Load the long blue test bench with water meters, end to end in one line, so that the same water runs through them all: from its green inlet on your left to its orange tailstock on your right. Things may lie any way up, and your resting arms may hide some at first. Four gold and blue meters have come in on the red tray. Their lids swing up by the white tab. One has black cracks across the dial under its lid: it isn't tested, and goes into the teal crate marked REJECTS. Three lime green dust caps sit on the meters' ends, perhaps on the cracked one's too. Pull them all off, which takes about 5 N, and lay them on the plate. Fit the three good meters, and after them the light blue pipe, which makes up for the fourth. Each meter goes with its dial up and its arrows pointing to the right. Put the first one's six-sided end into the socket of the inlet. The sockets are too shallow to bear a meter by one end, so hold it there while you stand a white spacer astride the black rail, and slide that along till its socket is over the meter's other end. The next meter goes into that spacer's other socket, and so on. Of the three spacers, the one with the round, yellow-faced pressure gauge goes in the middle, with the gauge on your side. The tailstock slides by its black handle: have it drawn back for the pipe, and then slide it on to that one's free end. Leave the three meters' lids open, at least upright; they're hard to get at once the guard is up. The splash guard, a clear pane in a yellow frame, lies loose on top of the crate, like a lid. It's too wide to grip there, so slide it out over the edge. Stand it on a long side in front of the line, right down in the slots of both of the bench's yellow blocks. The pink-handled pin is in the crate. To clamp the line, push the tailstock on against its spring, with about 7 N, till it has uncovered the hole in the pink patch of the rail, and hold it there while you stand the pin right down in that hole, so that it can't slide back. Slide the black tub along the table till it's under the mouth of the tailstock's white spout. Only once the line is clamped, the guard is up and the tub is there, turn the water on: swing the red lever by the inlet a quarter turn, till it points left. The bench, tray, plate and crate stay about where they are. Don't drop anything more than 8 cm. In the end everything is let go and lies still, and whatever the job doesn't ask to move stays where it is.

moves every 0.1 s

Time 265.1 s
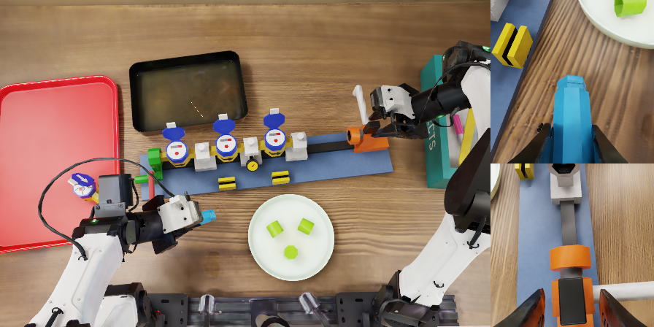C572 R564701335436577498496500600037 L472715288569568524534498406024

L519498499510508476490
L515504496506506482490
L511506495503505487490
L509502496502504490490
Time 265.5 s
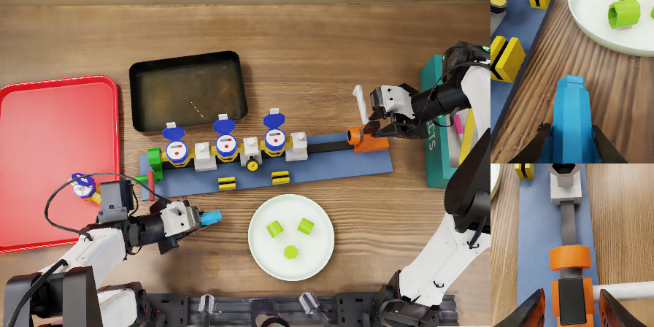C572 R564701335436577498496500600037 L475720289580555525530500404024

L507501498502503492490
L505501499502502494490
L505501498501502494490
L504501498501502495490
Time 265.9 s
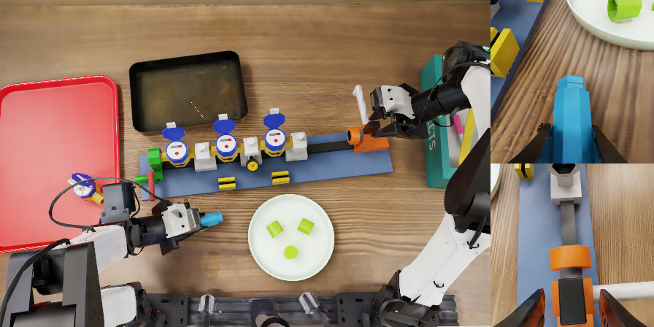C572 R564701335436577498496500600037 L476722289581554524529500404024

L504501499501501495490
L504501499502501496490
L504500499501501496490
L504498498500501496490
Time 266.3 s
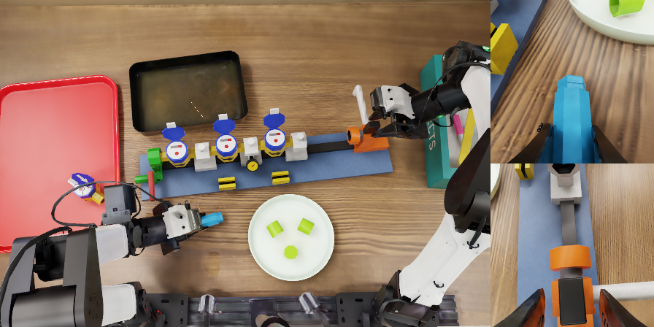C572 R564701335436577498496500600037 L476724289581553525529501404024

L503498498499501496490
L503498498499501497490
L502498498
L502497499
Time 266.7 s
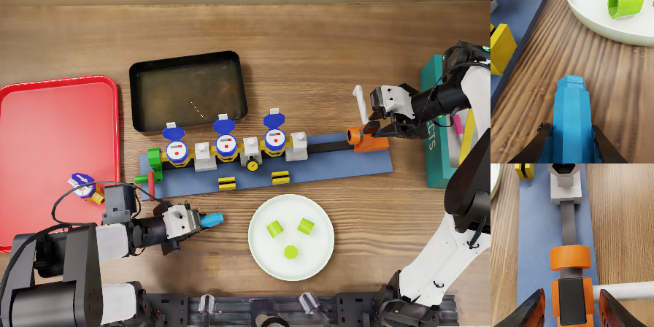C572 R564701335436577498496500600037 L476724289582552525529500404024

L502497499
L502497499
L502497500
L502497500
L502497500
L501497501
L501498501
L501498502
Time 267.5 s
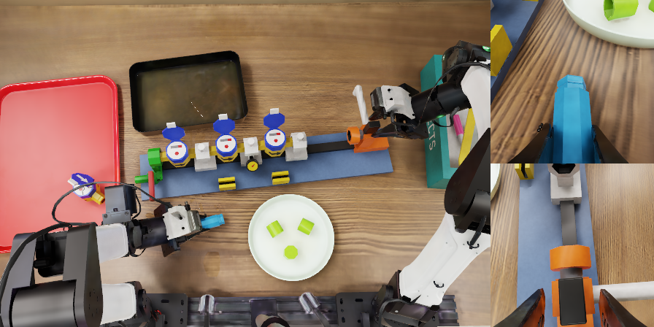C572 R564701335436577498496500600037 L477724288583551523528499404024

L500498502
L500498502
L500499502
L500499502
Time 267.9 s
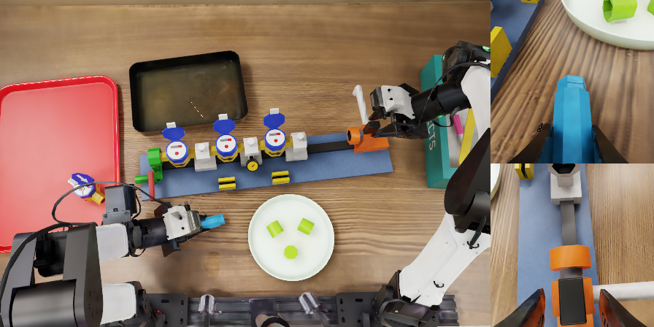C572 R564701335436577498496500600037 L477724288583551523528499404024

L500499502501500500523
L500499502501500500523
L499500502501500500514
L499500502
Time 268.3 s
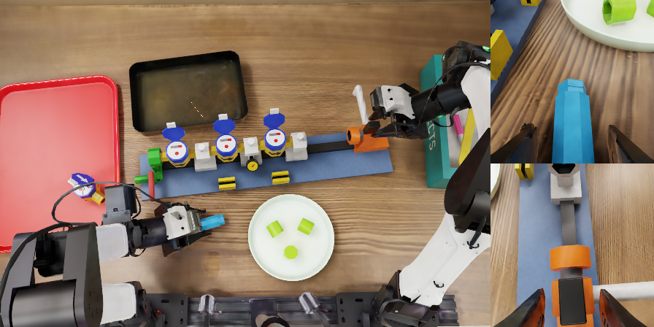C572 R564701335436577498496500600037 L477724288584550523527499404046

L499501502
L499501502
L487485506503499502500
L476470510505499503500
L477466511509501509500
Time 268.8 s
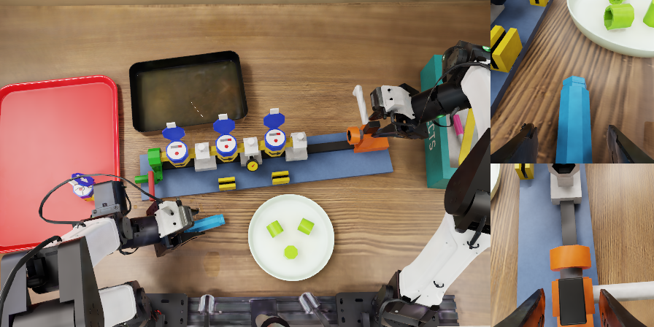C572 R564701335436577498496500600037 L473718289583551523531494405046

L484472507510505516500
L493482499504504521500
L496488499500501525500
L498490499495498526500
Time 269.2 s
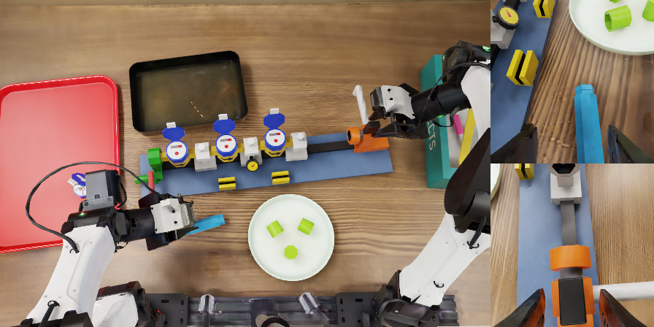C572 R564701335436577498496500600037 L472709289574563523524507403046

L497492499492495526500
L495493500491492526500
L493493501491491527500
L491499500491491524500
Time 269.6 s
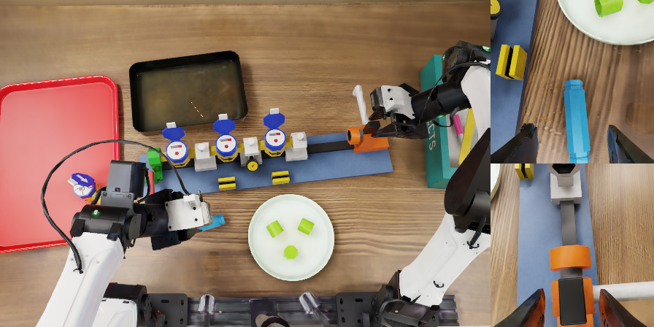C572 R564701335436577498496500600037 L474705287557580517522505403046

L489505501492491521500
L489510497492492518500
L491509497492494516500
L492506499495495512500
